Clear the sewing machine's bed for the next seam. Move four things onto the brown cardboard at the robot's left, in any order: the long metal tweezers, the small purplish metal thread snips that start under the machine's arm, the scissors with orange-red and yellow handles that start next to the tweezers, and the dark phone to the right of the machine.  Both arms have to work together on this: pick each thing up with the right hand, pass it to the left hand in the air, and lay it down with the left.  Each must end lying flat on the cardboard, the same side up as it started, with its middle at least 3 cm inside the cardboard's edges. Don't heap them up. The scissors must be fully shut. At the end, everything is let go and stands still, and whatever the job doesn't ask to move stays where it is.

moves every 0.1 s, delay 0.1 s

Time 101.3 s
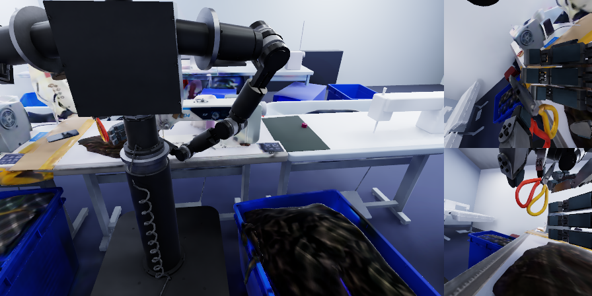C530 R384619497440502420570452447090e505596466 L357596498435526429439538569007e326551513

L490499504503500501500
L492499503
L492499503502500500500
L493499503503500500500
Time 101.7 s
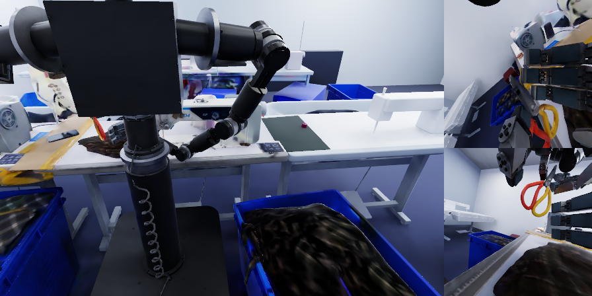C530 R384619497440502420570452447096e505596466 L354595499435528430438534571007e323550514

L494499503
L496499502
R500500500500500500509 L496499502501500501500
R500500500500500500509 L496499502
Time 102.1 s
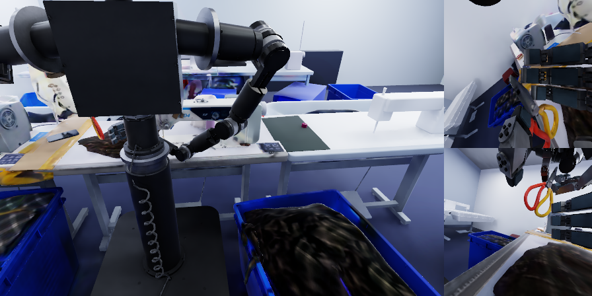C530 R384619497440502420570452447099e505596466 L351595500435529430438532571007e321550514

L496499502501500500500
L496499502
L496500502501500500500
L497500501
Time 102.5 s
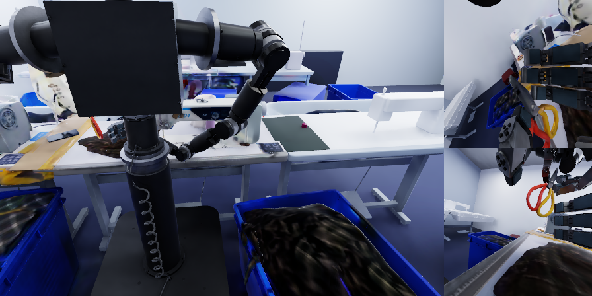C530 R384619497440502420570452447105e505596466 L350595501435530431438531572007e319549514

L497500501501500500500
L497499501
L498499501
L498500501501500501500
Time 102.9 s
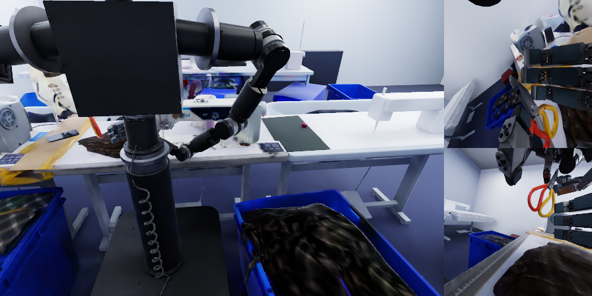C530 R384619497440502420570452447105e505596466 L348594501435531431438530572007e318549514

L498500501
L498500501
hold
R500500500500500500510 L498500501
R500500500500500500510 L498499501
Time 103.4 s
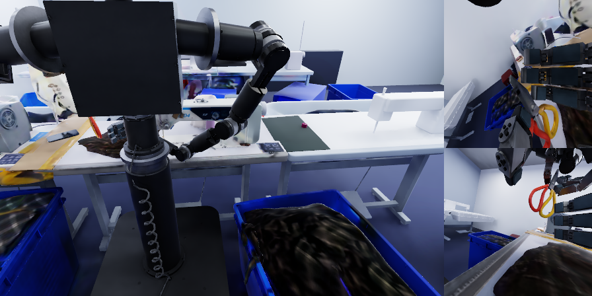C530 R384619497440502420570452447108e505596466 L348594502434531431438529572007e318548514

L498499501501500500500
L498500501
L498500501
L498500501
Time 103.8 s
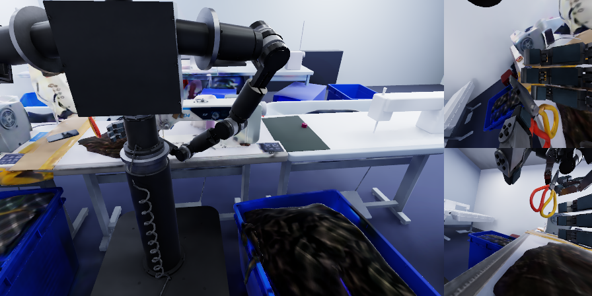C530 R384619497440502420570452447114e505596466 L347594502434531431438529573007e317548514

hold
hold
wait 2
L498502504501499500500e496500499
L492510512503498499500e485501497
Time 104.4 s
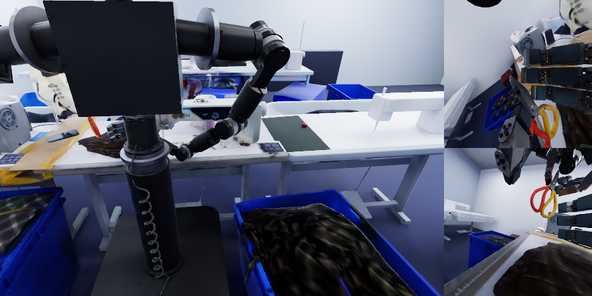C530 R384619497440502420570452447114e505596466 L346594503434531431437528573007e315548513

L484519523505497498500e470502493
L473525533508496499500e457502488
L461528540510496500500e448500483
L450527543510498501500e443498476
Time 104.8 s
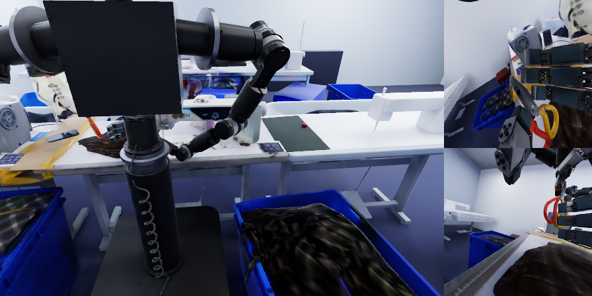C530 R384619497440502420570452447114e505596466 L338603514438539432435523573007e302548510

L442524541511499503500e443495471
L437520536511500505500e447492468
L437514529509502506500e453490467
L444508521507502506500e462490470
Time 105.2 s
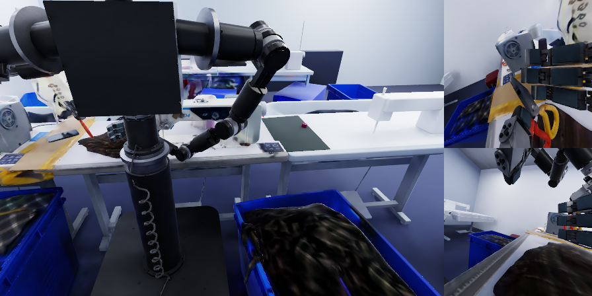C530 R384619497440502420570452447114e505596466 L314612531436546439434508575007e280546498

L455504514505502505500e472491476
L474502507503501503500e485494486
L490501502e495498495
hold
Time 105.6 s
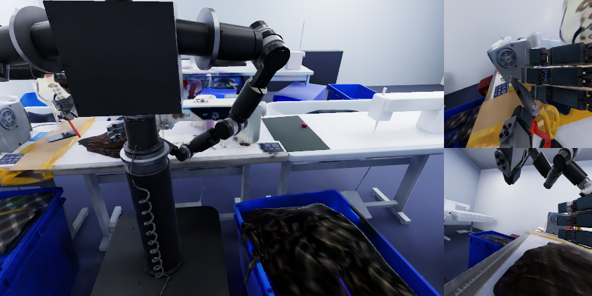C530 R384619497440502420570452447114e505596466 L297614536432545443435499576007e269543489

hold
hold
hold
L496501496501500500500
L492503492502499499500
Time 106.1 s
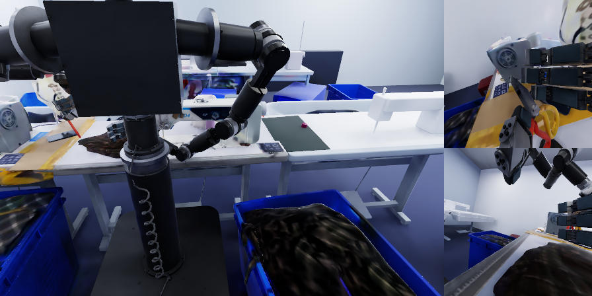C530 R384619497440502420570452447114e505596466 L297614536432546443436499576007e268543489

L491503492502499499500
L491503492502499498500
L490504491503499497500
L489505491503499498500
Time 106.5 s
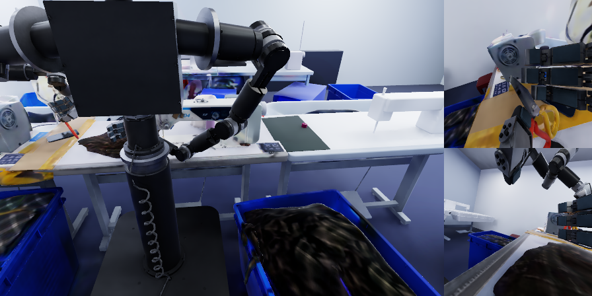C530 R384619497440502420570452447114e505596466 L294615532434550444434498575007e264541484

L489505491503500498500
L490504490503500498500
L490504491503499498500
L490505491503499497500
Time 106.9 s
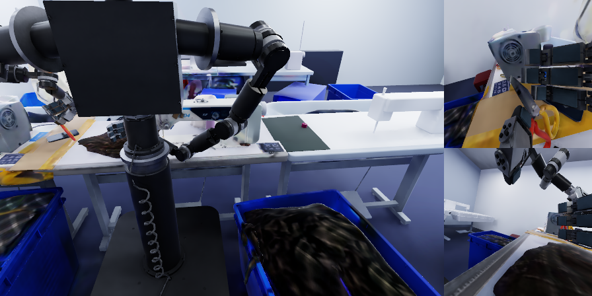C530 R384619497440502420570452447114e505596466 L289618528437555446433497574007e259539478

L493503494
L493503495502500498500
L492505493504500496500
L489506491504500496500
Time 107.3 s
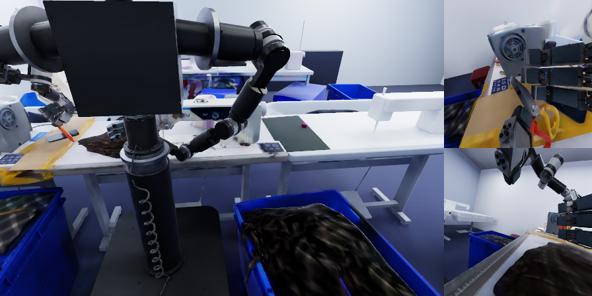C530 R384619497440502420570452447114e505596466 L287619526439560448433497574007e256537473

L489506491504500496500
L491506492504500496500
L490506492504500496500
L490507493505500495500
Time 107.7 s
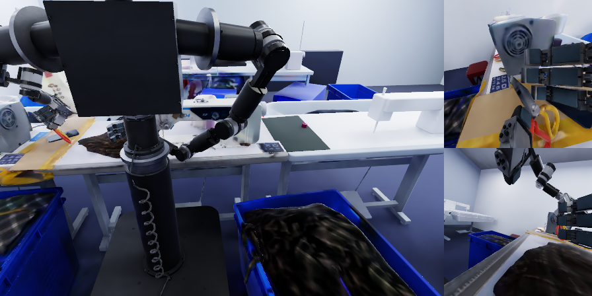C530 R384619497440502420570452447114e505596466 L283622522444567452432497574007e253533466

L491508493506500494500
L490508492506501494500
L490508492506501495500
L494505495503500497500
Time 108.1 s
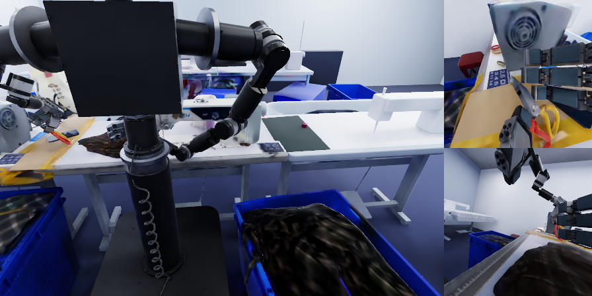C530 R384619497440502420570452447114e505596466 L280625519451577458432497574007e250528460

L494506495504500496500
L493508494506500493500
L492509494507501493500
L492508495506501495500
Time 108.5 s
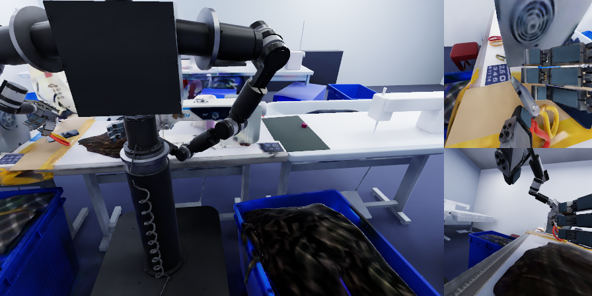C530 R384619497440502420570452447114e505596466 L277629516459584464432498573007e250526459

L493508495506500495500
L494510494507500493500
L493511494507501492500
L495508496505501495500
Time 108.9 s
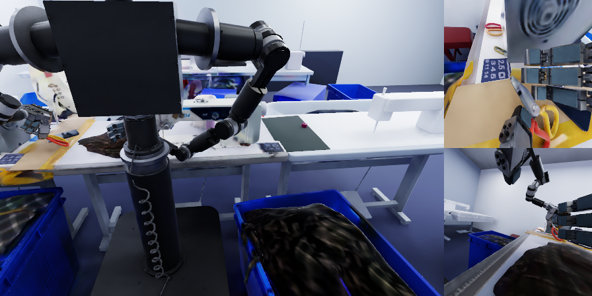C530 R384619497440502420570452447114e505596466 L274633514468591473431497573007e250528460

L495508495505500495500
L496510496507500492500
L496511496507501493500e507518516
L496509496505500495500e507515514
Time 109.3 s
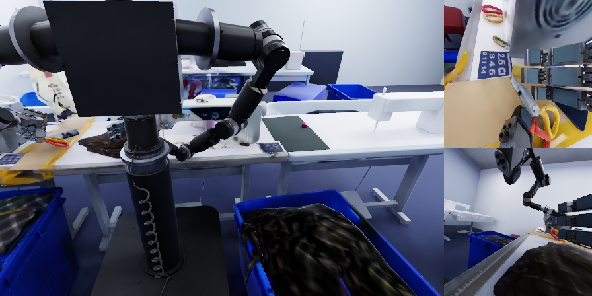C530 R384619497440502420570452447114e505596466 L272637512478596481431498572007e252532464

L498507497504500495500
L498508498505500494500
L498508498505500495500
L498508498504501496500
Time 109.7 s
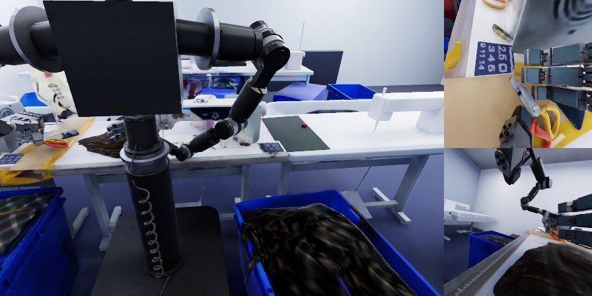C530 R384619497440502420570452447114e505596466 L271640511486598489431498572007e254539468

L499507498504501496500
L499505498503500497500
L499505498502500497500
L499505499503500497500
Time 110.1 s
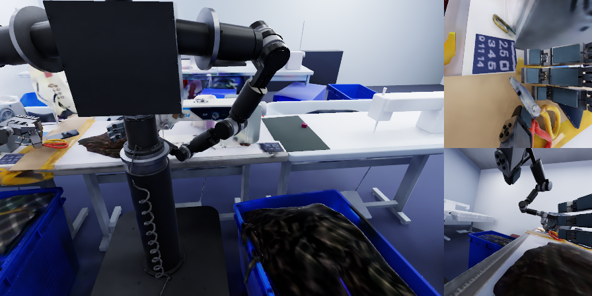C530 R384619497440502420570452447114e505596466 L270643511492599494431499573007e256545469

L499505499503500497500
L500505499502500497500
L500504499502500498500
L499503499502500498500
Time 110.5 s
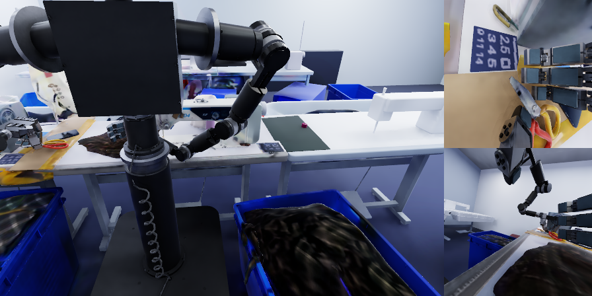C530 R384619497440502420570452447114e505596466 L270644510496600498431499573007e258549469

L499503499502500498500
L500503500
L500503500501500498500
L500502500502500498500
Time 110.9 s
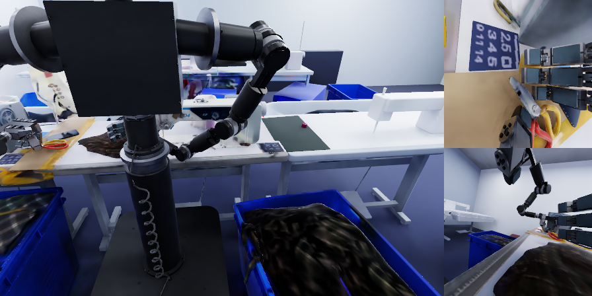C530 R384619497440502420570452447114e505596466 L270646510499600500431499573007e259552468

L499502499
L500502499501500499500
L500502500501500498500
L500503500501500498500
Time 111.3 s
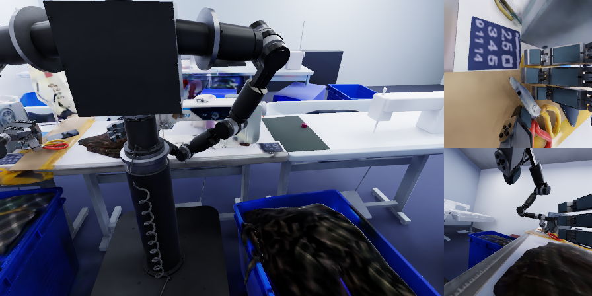C530 R384619497440502420570452447114e505596466 L270647510501600503431499573007e260554468

L499503500502500498500
L500502499
L500502499501499499500
L500502500502500498500
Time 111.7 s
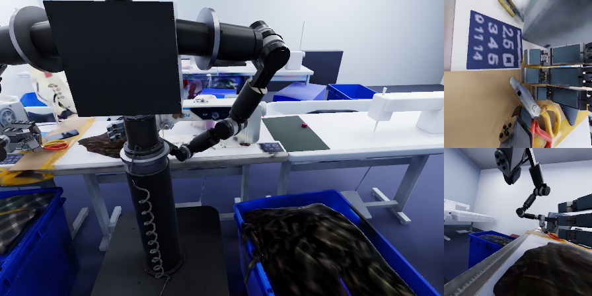C530 R384619497440502420570452447114e505596466 L270648510503600505431499572007e261556467

L499502500
hold
hold
hold
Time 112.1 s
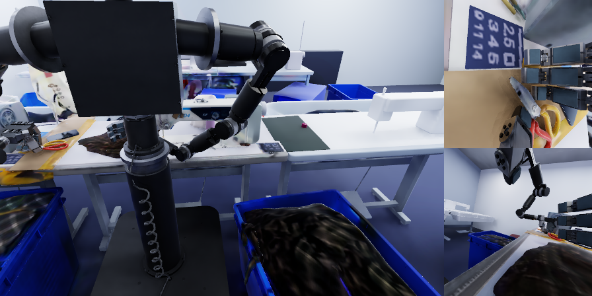C530 R384619497440502420570452447114e505596466 L269648510505600506431499572007e262558467

hold
L500501500
hold
L500502500
L500503500
L500503500
L500503500
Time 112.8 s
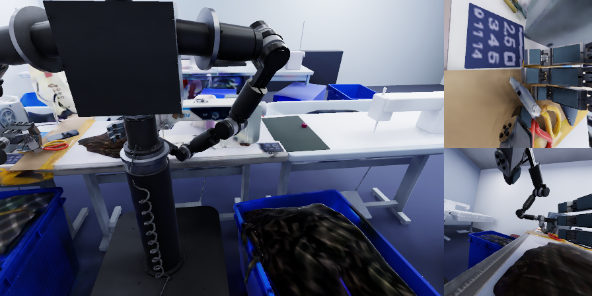C530 R384619497440502420570452447114e505596466 L269649510505600506431499572007e262559467

L500503500
L500503500
L500502500
L501502499
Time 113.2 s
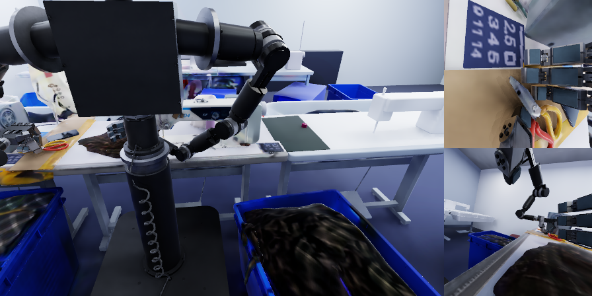C530 R384619497440502420570452447114e505596466 L269650510505600507431499572007e263560467

L500502499
L500502500
L500503500
L500500500
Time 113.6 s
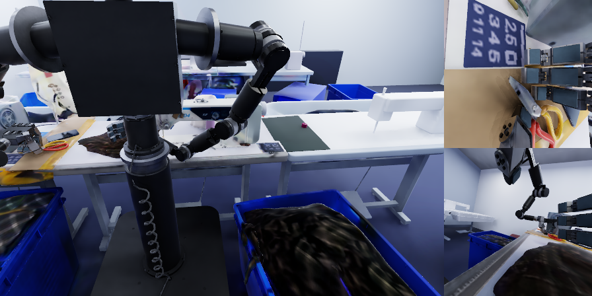C530 R384619497440502420570452447114e505596466 L270650510506600507431499572007e263560467

L500500500
L499500500
L500499499
hold
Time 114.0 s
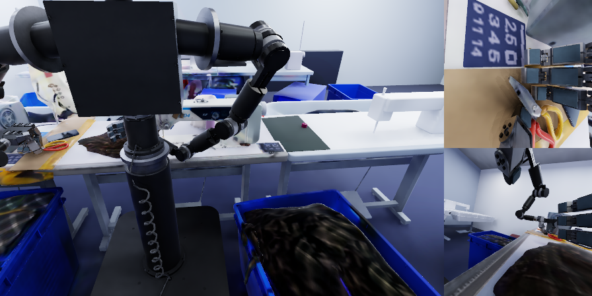C530 R384619497440502420570452447114e505596466 L270650510505600507431499572007e263560467

L500500500500500500518
L500499500500500500518
L500498500500500500518
L500498500500500500513
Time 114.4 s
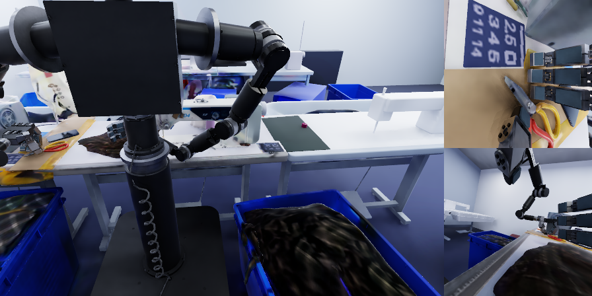C530 R384619497440502420570452447114e505596466 L270650510505600507431498572028e263560467

L500497500500500500516
L500496500500500500510
L500495500
L501494500
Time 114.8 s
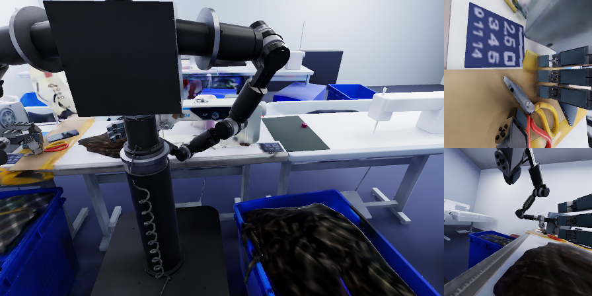C530 R384619497440502420570452447114e505596466 L270648510505600507431499572047e262558467

L500488500
L500482500
L500475501
L500470501
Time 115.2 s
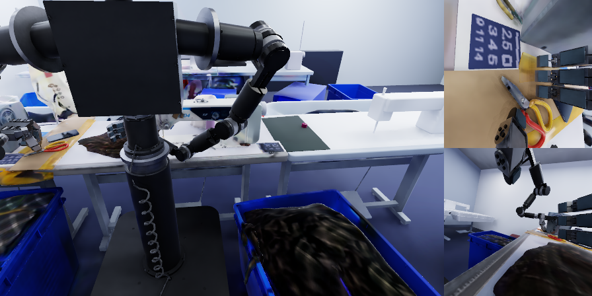C530 R384619497440502420570452447114e505596466 L270643510505600506431499572048e260554467

L499481501
L499495501
hold
hold
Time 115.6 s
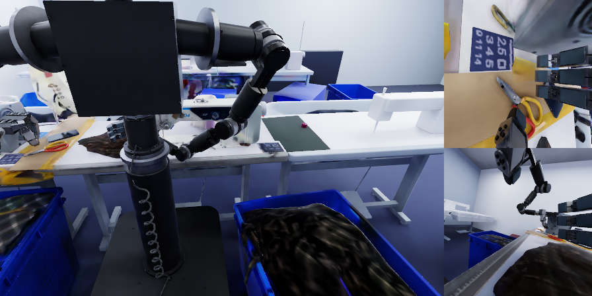C530 R384619497440502420570452447114e506596465 L270636510505600507431498572048e257548467

hold
R501499497e502501496
R505499490502502500500e508503487
R511499481504505500500e514505475
R517497474504507499500e521505464
R522494470505508498500e528504455
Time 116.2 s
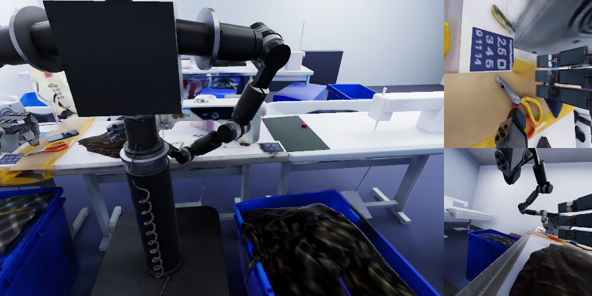C530 R386618491437506423567454442114e510597458 L270636510505600507431498572048e257548467

R528490470506510498500e531499450
R534489471505512496500e534494445
R539485474505513495500e537488442
R542482478505514494500e537482444
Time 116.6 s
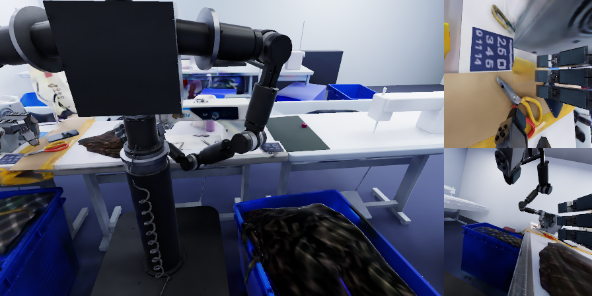C530 R399614479426517435554457428114e523596437 L270636510505600507431498572048e257548467

R544481483505514492500e536477448
R544480488504513492500e534473453
R540483491503512492500e529472460
R535483496502510493500e524474469
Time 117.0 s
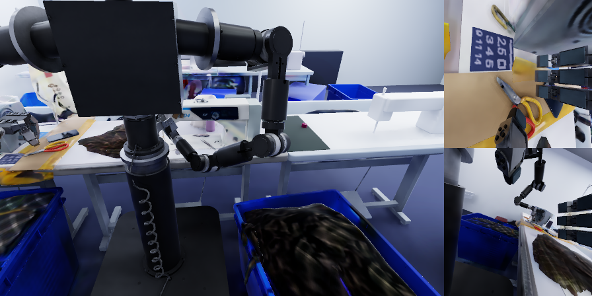C530 R417605473417531453533459415114e537587416 L270636510505600507431498572048e257548467

R526487498501507494500e518480478
R516493499501504496500e510488488
R506498499e503495496
hold
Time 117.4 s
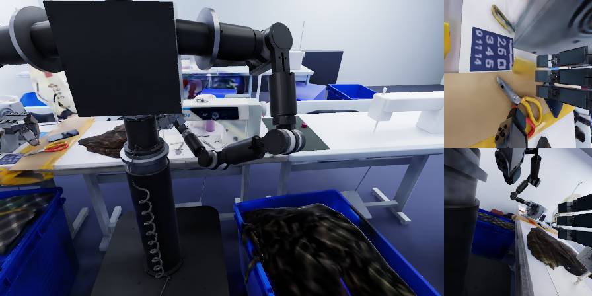C530 R426600472416538462522459411114e544579407 L270636510505600507431498572048e257548467

hold
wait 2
R500500500500501501500e499501501
R501498502499503504500e498503503
R504498505498505507500e496505505
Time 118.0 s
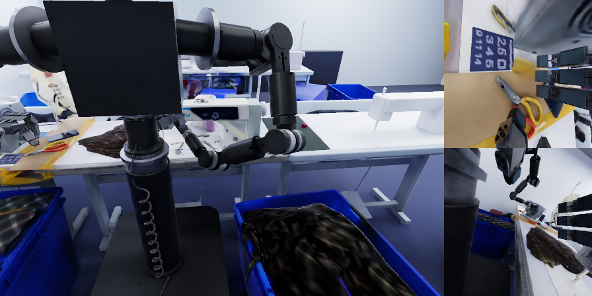C530 R427600473415537463521459411114e544579408 L270636510505600507431498572048e257548467

R508499509497509509500e494508507
R512504513496512509500e493510510
R518510516495514509500e491511512
R525519519495517507500e490512513
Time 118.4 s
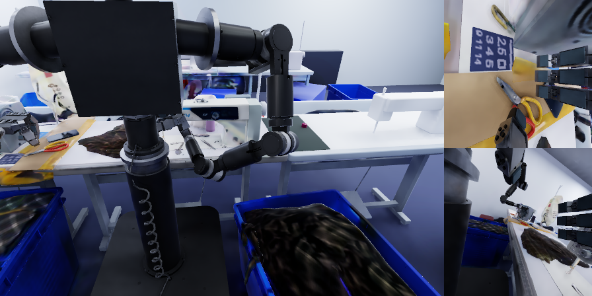C530 R431602477407524474514457411114e541583411 L270636510505600507431498572048e257548467

R532527520496519503500e489513514
R537534520497520499500e490512515
R542537520498521496500e489512516
R545535518499521494500e490511516
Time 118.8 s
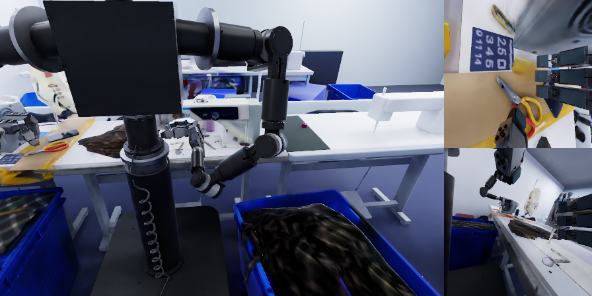C530 R445614485402521500490452413114e537588417 L270636510505600507431498572048e257548467

R547533515500520491500e491510515
R544527513502518490500e492508513
R538520510502515490500e492507512
R528513507502511492500e495505508
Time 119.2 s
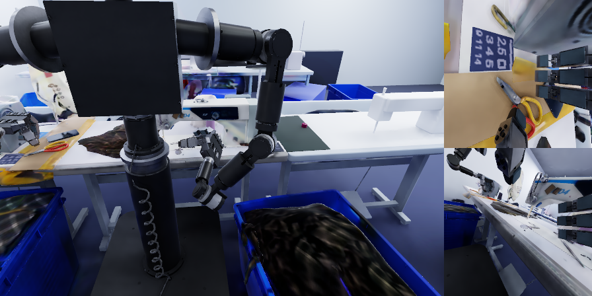C530 R464627491409533526461456419114e534591422 L270636510505600507431498572048e257548467

R518507504502507495500e496503505
R506502502501502498500e499501502
hold
hold
